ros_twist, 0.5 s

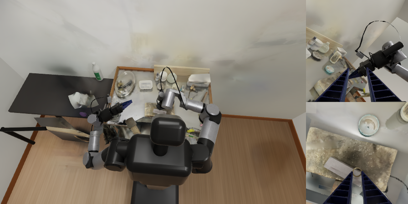R 416 -23 78, 31 10 -94, 35 -94 1, 20. L 383 218 204, 54 -80 25, -67 -24 70, 40. Camera -190 26 1240, 49 3 -87, 8 -100 1

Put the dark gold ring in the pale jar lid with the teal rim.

right_twist: {linear: {x: 0.140, y: 0.010, z: -0.003}, angular: {x: 0.00, y: -0.01, z: 0.01}}
right_gripper: {position: 0.004}
left_twist: {linear: {x: 0.000, y: 0.000, z: 0.000}, angular: {x: 0.00, y: 0.00, z: 0.00}}
left_gripper: {position: 0.040}
